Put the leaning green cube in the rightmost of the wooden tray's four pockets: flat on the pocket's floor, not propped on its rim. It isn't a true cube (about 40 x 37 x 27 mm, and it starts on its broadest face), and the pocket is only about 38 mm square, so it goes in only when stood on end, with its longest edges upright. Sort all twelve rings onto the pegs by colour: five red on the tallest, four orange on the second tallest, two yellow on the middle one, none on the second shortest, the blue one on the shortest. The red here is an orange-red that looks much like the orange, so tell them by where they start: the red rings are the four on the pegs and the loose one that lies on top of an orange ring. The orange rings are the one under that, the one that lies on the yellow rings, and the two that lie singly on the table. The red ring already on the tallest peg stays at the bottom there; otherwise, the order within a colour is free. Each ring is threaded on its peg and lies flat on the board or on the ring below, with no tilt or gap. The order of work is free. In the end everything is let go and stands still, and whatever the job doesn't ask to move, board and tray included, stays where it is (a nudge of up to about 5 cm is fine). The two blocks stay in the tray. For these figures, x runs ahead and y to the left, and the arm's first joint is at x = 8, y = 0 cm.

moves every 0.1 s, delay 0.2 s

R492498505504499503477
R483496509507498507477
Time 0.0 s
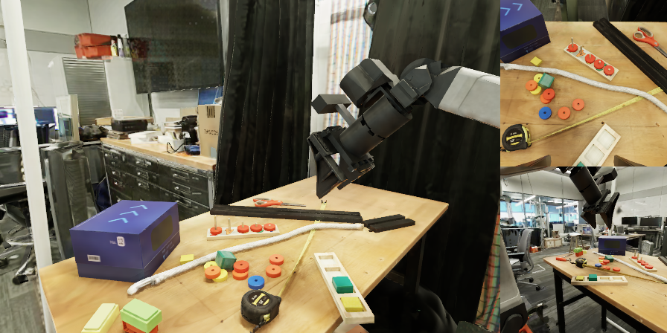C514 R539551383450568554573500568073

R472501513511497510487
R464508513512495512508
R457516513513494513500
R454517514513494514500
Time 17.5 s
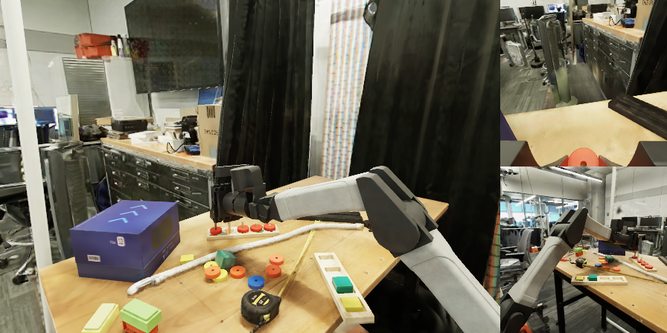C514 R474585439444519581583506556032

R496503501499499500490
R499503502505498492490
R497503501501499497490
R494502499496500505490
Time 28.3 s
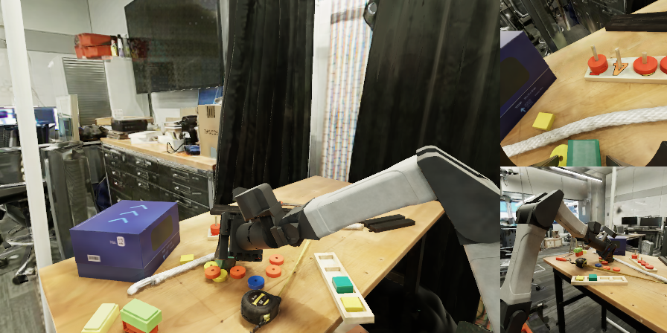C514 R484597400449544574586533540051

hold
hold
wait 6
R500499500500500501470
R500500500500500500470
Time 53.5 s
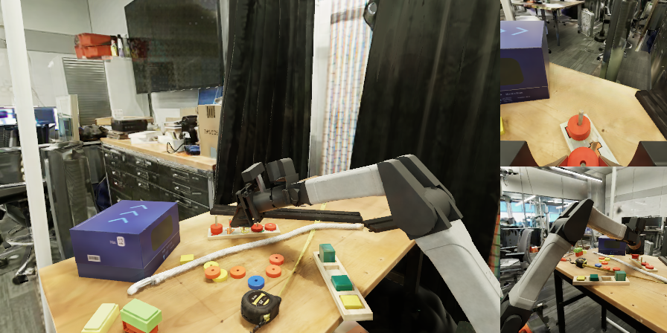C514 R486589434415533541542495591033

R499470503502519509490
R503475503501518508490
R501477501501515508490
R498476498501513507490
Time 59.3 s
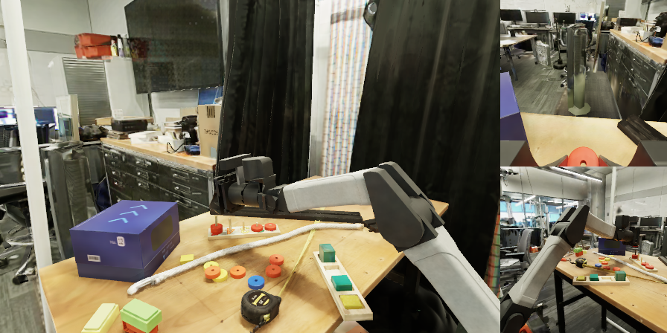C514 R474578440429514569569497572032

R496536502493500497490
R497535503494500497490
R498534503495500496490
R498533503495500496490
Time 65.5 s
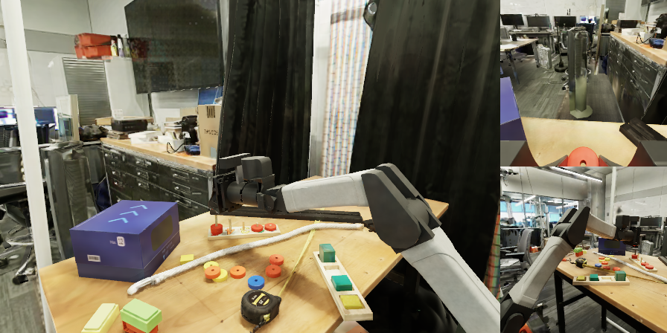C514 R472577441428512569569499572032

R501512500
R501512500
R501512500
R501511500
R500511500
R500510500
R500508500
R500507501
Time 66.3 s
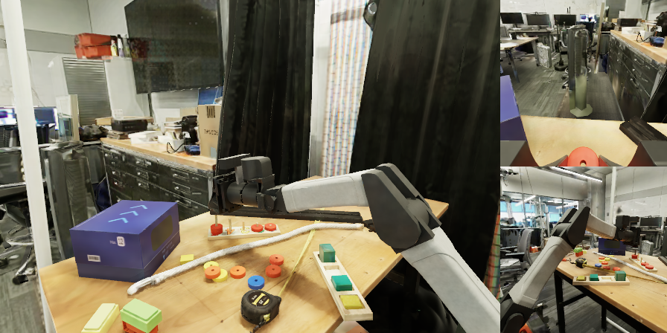C514 R472577440428513569569499572032

R500507501
R500507501
R500506501
R500506501
R500506500
R499506500
R500506500
R500505500
R500503500
hold
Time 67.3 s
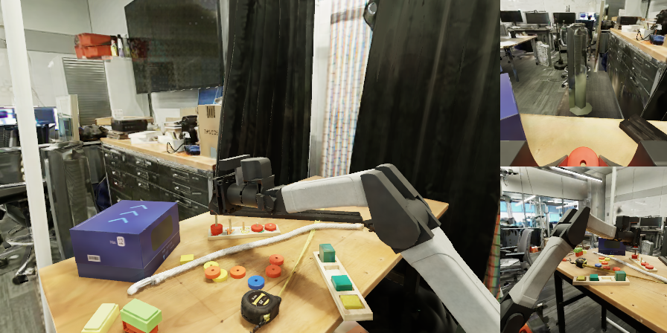C514 R473579440429514569569499572032

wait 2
R500494500501500501490
R501490500502500502490
R506487495501500501490
R510485490
R519483481500500500490
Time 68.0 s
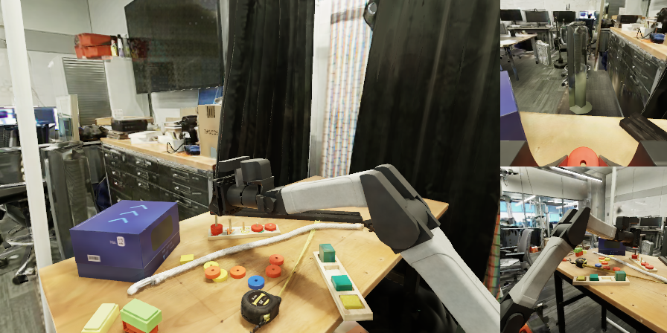C514 R473580440429515569569499572032

R525472475500500500490
R521467479
R517465482502500502490
R516469484502500502490
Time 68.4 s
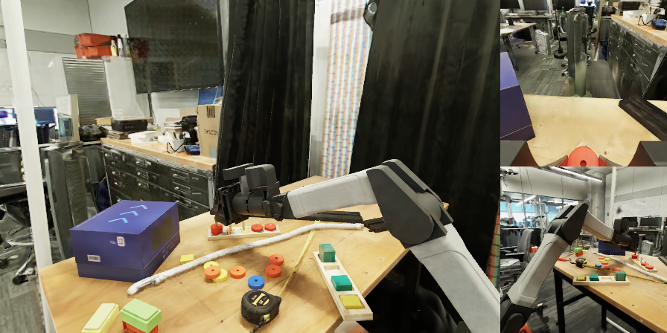C514 R478585435430522568569499572032

R515475486
R510476490501500501490
R506476494
R502480497
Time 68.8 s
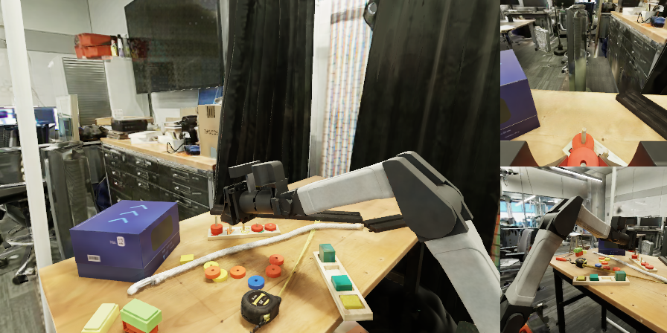C514 R482584431430524568570499572032

R499481500502500502490
R498482502502500502490
R496484503502500502490
R495483503503500503490
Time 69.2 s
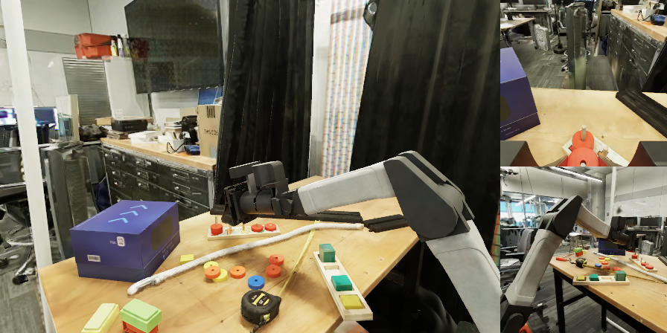C514 R483584431431525567570499572032

R494485505503500503490
R493489506502500503490
R491490507502500503490
R493487506502500503490
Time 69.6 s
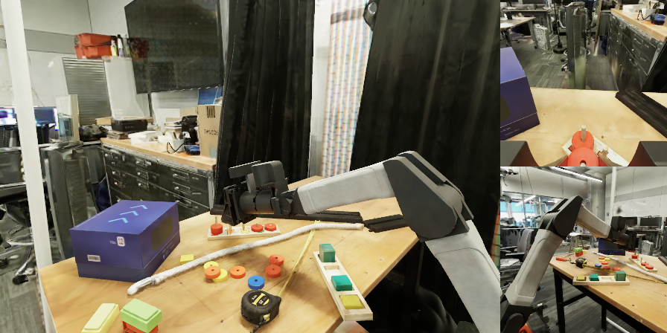C514 R482585431431525568570499572032

R495484504503500503490
R496481503503500503490
R496480502503500503490
R496480502503500503490
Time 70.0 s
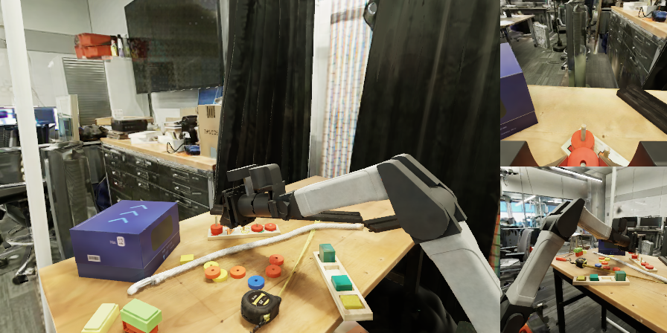C514 R481587432431526567570499572032

R496481502503499503490
R497484502503499503490
R498490501
R499495499
R499495500
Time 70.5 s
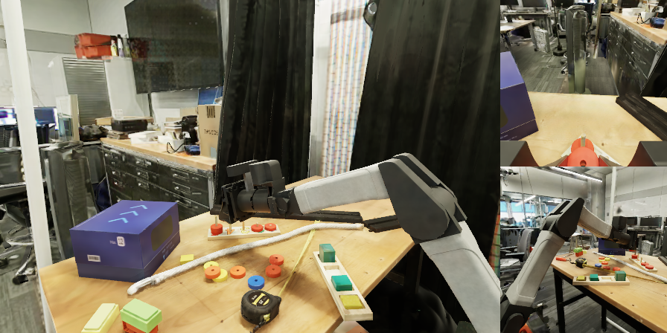C514 R481583433431523568570499572032

R499495500
R499495500
R499495500
R500496500
R500496500
R500496500
R500497499
R500498499
R500498499
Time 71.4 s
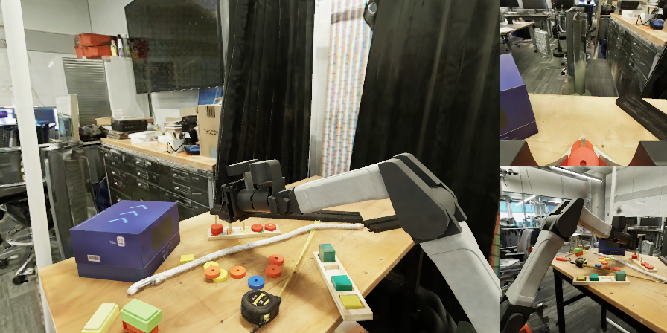C514 R480583433430523568570499572032

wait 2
R500495501499501502490
R499491502499501503490
R496490504500501504490
R494490505500501504490
R492496507500501503490
R491503508
R490513509
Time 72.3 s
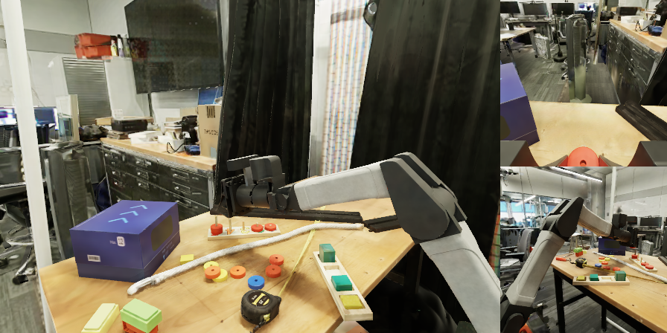C514 R479578434430518569570500571032

R490523510497501499490
R492532509496501498490
R493536508495501497490
R493533507495501498490
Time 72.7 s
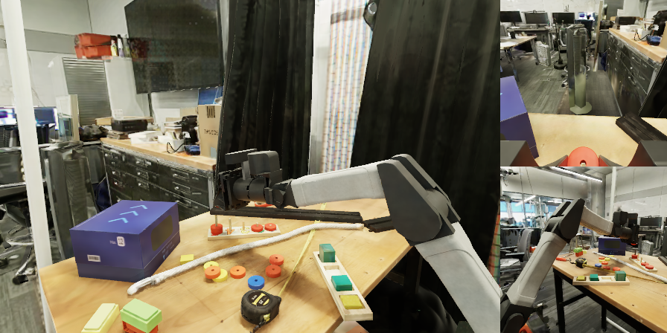C514 R477575437429515569570500571032

R493528507496501498490
R493523505494501502490
R493520503491502504490
R496520505497500498490
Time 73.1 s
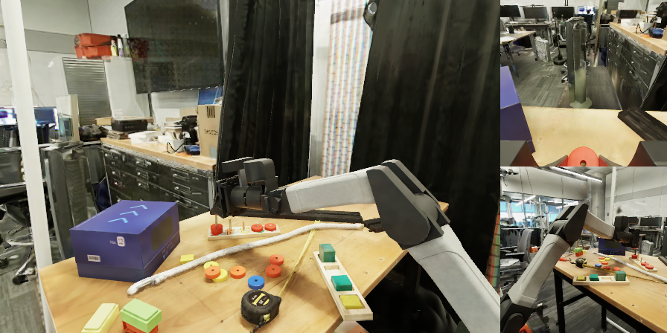C514 R475581438430517569570501571032

R499521507505499491490
R498522504499500496490
R495522500491501503490
R496521502496501499490
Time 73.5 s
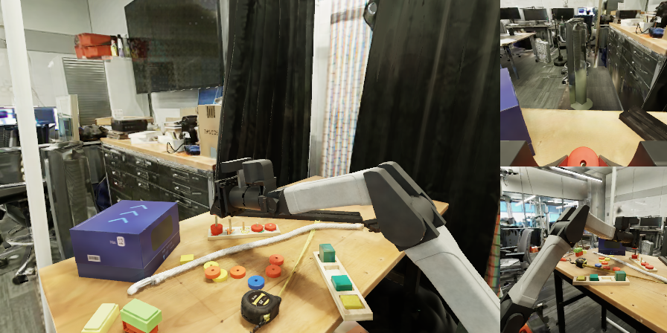C514 R474581439429517569570502571032

R499520505503499492490
R497518504499500497490
R496517502492502504490
R497518502496501500490
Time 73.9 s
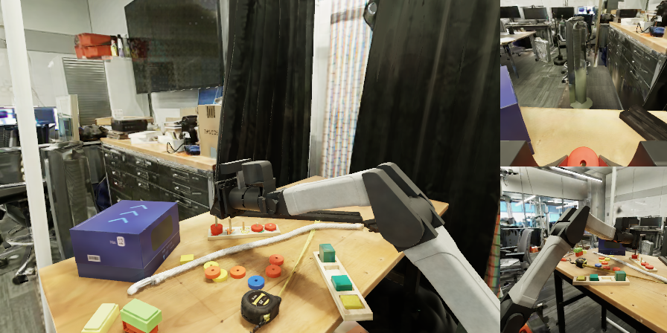C514 R474582439429517569570500571032

R500519505503499493490
R498519504499500497490
R495519501492501503490
R494518500490502505490
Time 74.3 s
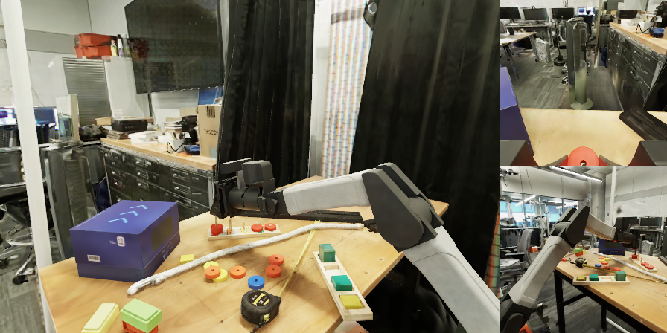C514 R474581439429517569570501571032

R497519502497500498490
R500520505504499491490
R501521505505499490490
R499522504500500494490
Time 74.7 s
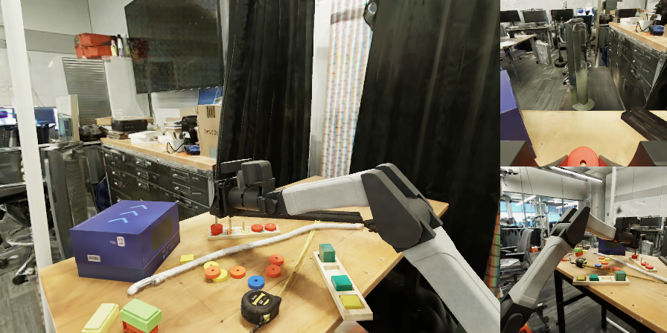C514 R473581439429516569570505571032

R497524502495501499490
R497523502494501500490
R497523501494501500490
R498521501495501499490
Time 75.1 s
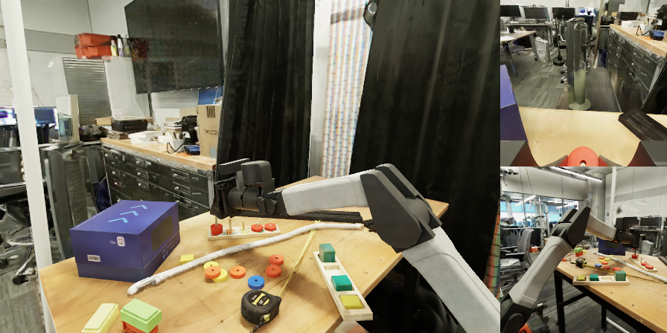C514 R473582440429516569570499572032

R498520501496501499490
R498520502496501499490
R498520502496501499490
R499518502496501499490
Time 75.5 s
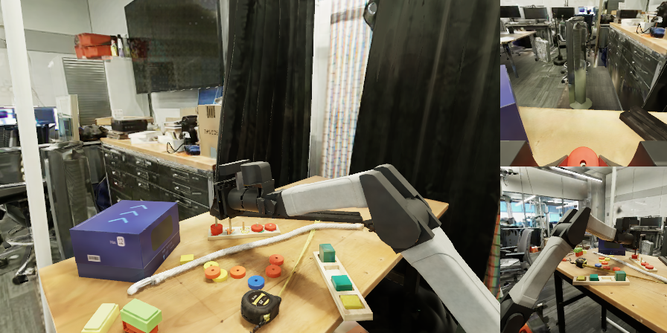C514 R473582440429517569570500572032

R500512501
R501509500
R501508499
R501504499
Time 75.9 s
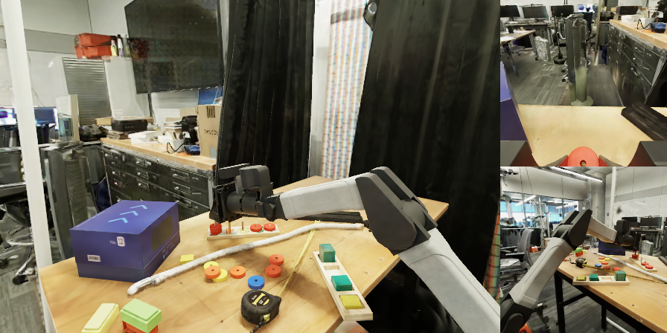C514 R473586440430518569570503571032

R501501499
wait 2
R501502499
R501504499500499498490
R502504499500499498514
R502504499500500498512
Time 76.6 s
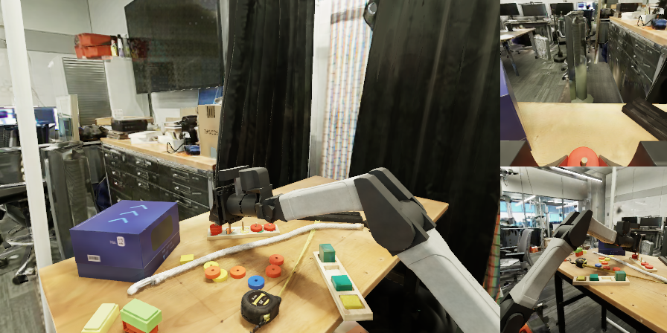C514 R473587440430519569570503571032

R501504499500500498510
R501502499
hold
hold
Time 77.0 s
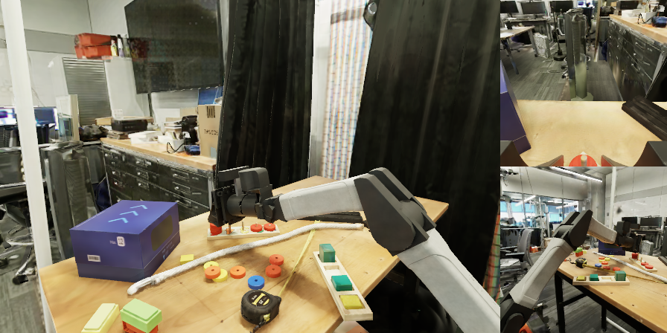C514 R473588440430521568570503571043

hold
R501495500501500501500
R501490500502500501500
R501477500503500503500
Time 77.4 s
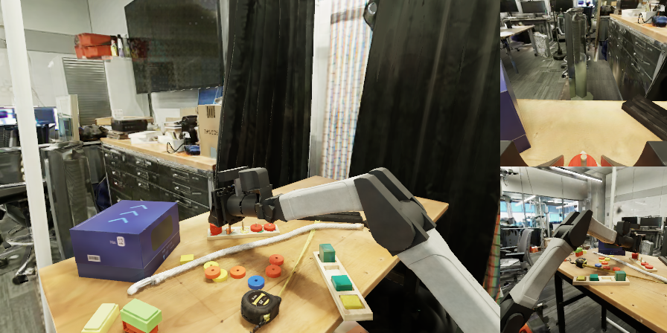C514 R473588440430521568570503571043

R500465499505500505500
R501454498506499507500
R501443497508499508500
R502441490508499508507
R503442482507498507507
R506454471505497504505
R506472460502495501500
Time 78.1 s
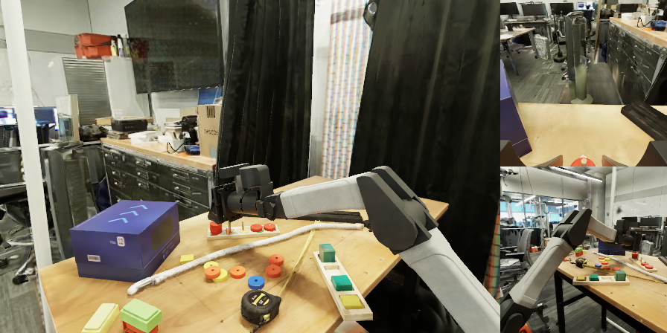C514 R473584440430518569570502571047

R505487453500494498500
R504495452499494497500
R504495455499494497500
R506493456499495498500
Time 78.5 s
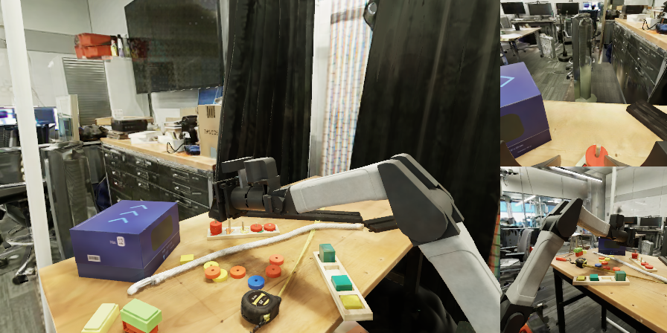C514 R476580428427521566567501574050

R508491457499495498500
R510492456498494497500
R509493454498494496500
R509496454498493496500
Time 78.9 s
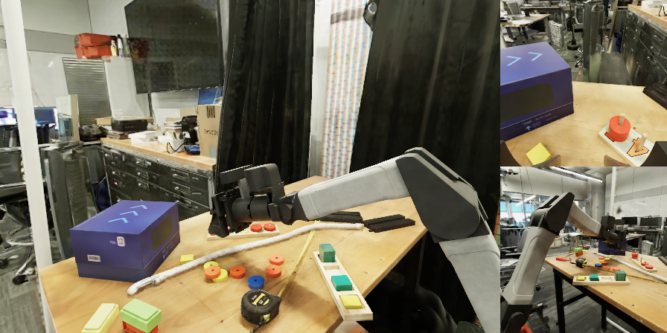C514 R477585414425528560563501578050

R509499454498493495500
R509501457498493495500
R508500462498494496500
R507499468499495497500
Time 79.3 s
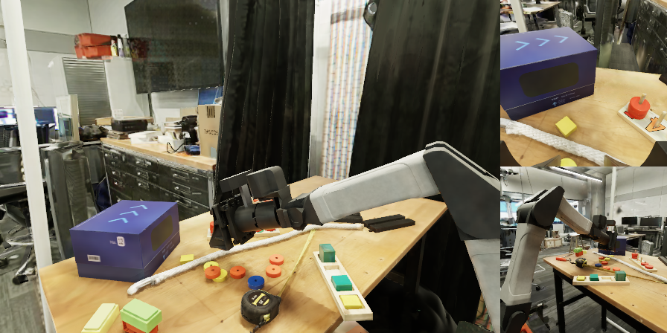C514 R479587401423535554557500582050

R505496475500496498500
R503496481500497499500
R502497485500497499500
R502497487
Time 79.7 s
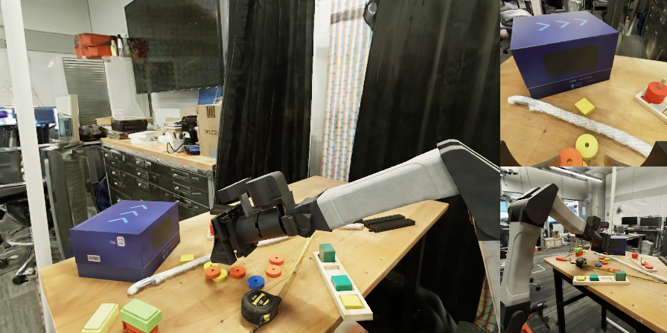C514 R480590391422540548553500585050

R502497488500498500500
R502495490
R500494493500499501500
R500495495
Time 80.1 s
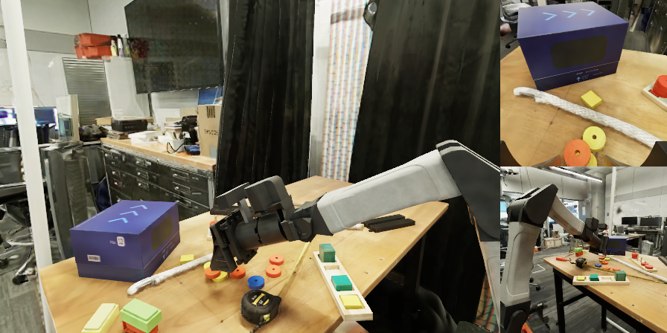C514 R480592389422542547551499586050

R499497497500499500500
R499497497
R498497497
R498496497
R498496497
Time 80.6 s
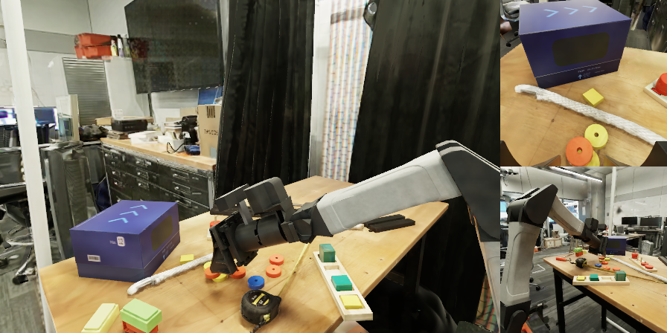C514 R480593388423543546551499586050

R498496497
R498495497
R498496498
R499496499
R499495500
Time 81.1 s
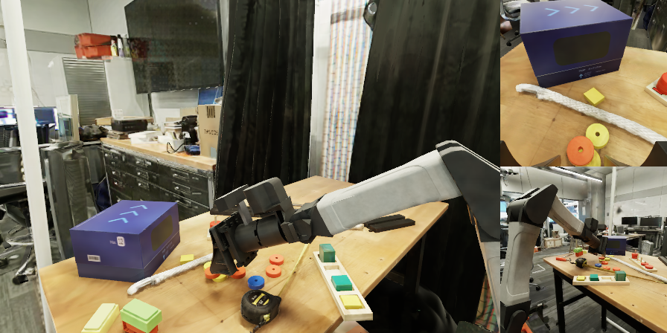C514 R480594388422544546551499586050

R499496500
R499496500
R499496500
R499496500
R499496501
R499496501
R499496501
R500496501
R500497500
hold
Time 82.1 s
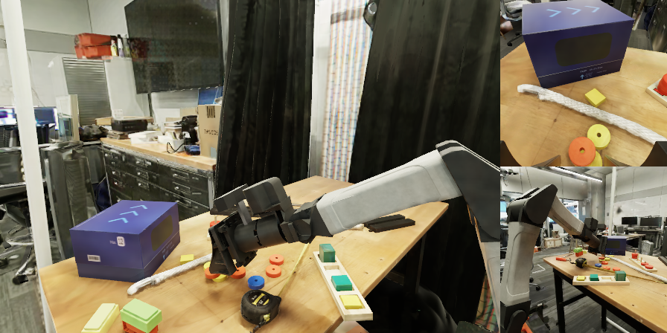C514 R480593387422543546550499586050

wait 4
R497500502
R494501504
R491504506
R489510506
R490518506
R492526505498500496500
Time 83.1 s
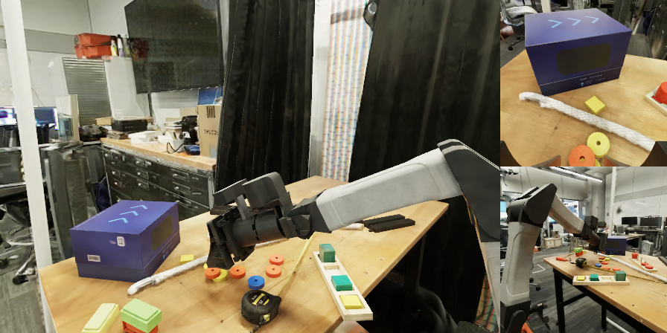C514 R478589388421540546550499586050

R494528503498500496500
R496524503498500496500
R497523502498500497500
R497523502498500497500
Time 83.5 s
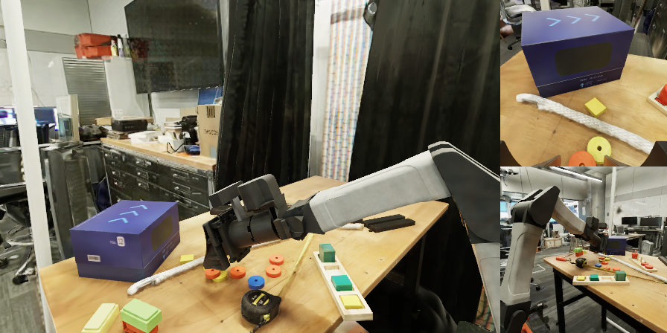C514 R476592389422542546550499586050

R497522502498500497500
R497521502498500497500
R497518502
R498516502
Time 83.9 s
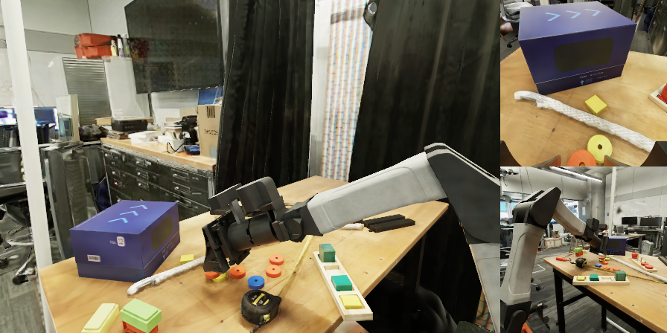C514 R476593389422543546550499586050

R498516501
R498517501
R498515501
R499509501
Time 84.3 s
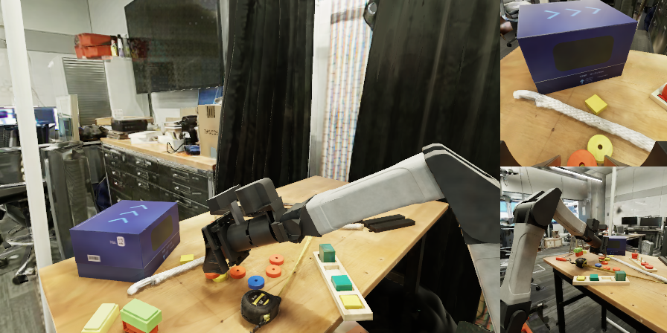C514 R476595390422544545550499586050

R499502501
R499497501
R499497500
R499497500
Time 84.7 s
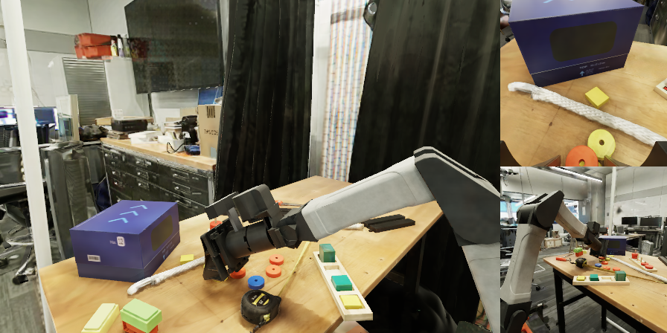C514 R476599390423546545550499587050

R499497500
hold
hold
hold
R500499500500500500470
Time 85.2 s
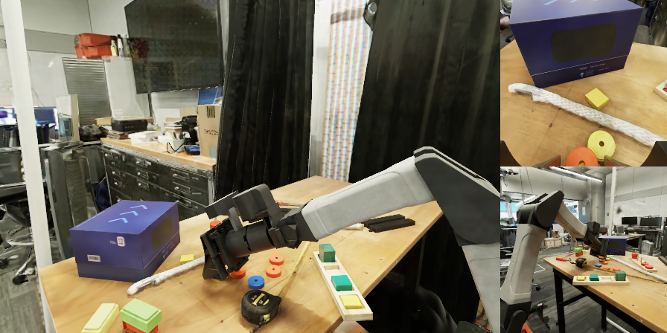C514 R476598390423545545550499587050

R500499500500500500470
R500499500500500500482
R501499500500500500488
R501499500500500500488
